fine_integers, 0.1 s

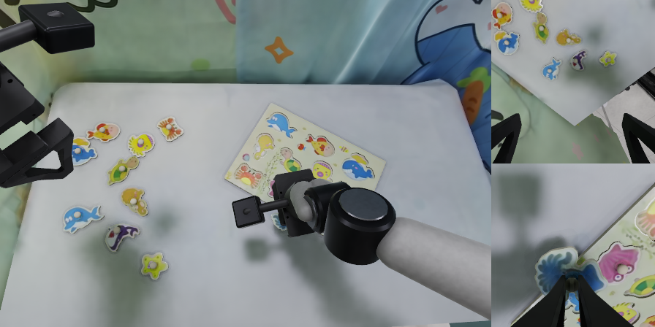R 370 -165 62, 4 6 -100, 98 17 5, 11. L 398 148 316, -2 -3 -100, -69 -72 3, 89. Camera 251 -48 607, 37 -7 -93, -5 -100 6
37034,-16518,6241,-20199,-24004,-1110,1066,39756,14794,31585,28842,-11641,-65,8917

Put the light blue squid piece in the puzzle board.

38021,-19257,6258,-21949,-22717,-1231,0,39756,14794,31585,28842,-11642,-65,8917
